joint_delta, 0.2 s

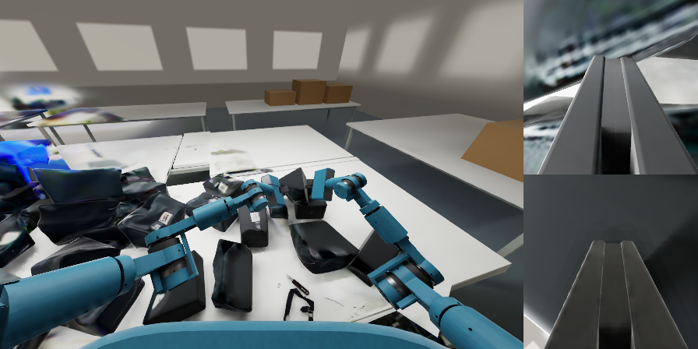R joints 147 -88 55 69 26 -66 -51, 742 -239 204, 69 33 -64, -72 19 -67, 0. L joints -137 -111 150 -53 -12 46 20, 702 -110 191, 58 -53 -62, -80 -24 -55, 0. Torso joints 269. Base. Camera 56 2 744, 83 0 -56, 0 -100 0

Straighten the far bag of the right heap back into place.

R500498499498498501501500 B500500500
